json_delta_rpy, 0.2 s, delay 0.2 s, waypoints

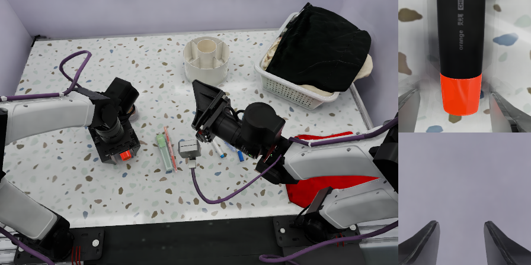R 281 -35 218, 65 76 -1, -16 15 97, 35. L 233 177 18, 22 11 -97, 41 -91 0, 52. Camera -136 -21 718, 52 -2 -85, -6 -100 -1

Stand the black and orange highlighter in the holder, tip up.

{"right": {"position": {"x": -0.3, "y": -0.6, "z": 0.3}, "rotation": {"roll": -0.5, "pitch": -0.1, "yaw": -0.2}, "grip": 0.39}, "left": {"position": {"x": 7.1, "y": -4.1, "z": -2.9}, "rotation": {"roll": 0.2, "pitch": 0.8, "yaw": 0.0}, "grip": 0.12}}
